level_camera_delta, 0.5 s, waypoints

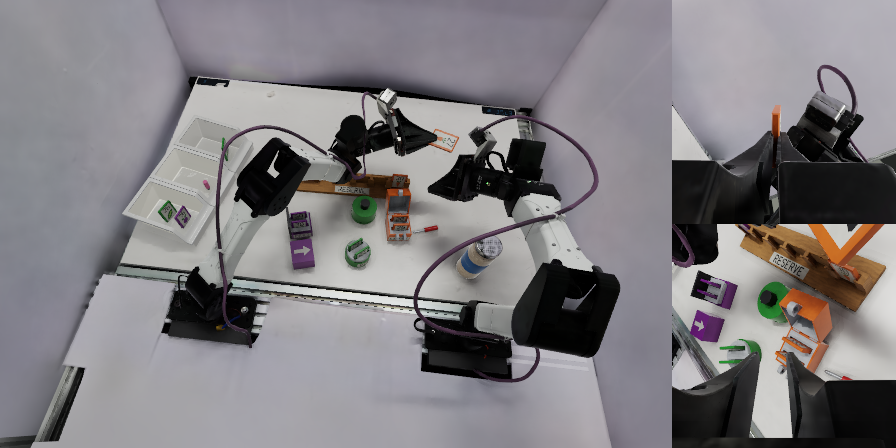R 250 703 475, -71 45 55, 70 54 46, 22. L 242 657 586, 95 -27 16, -23 -95 -23, 6. Camera 891, 2 88 47, 100 -2 0

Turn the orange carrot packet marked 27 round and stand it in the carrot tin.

R570442542489539576501 L500503500499501501494
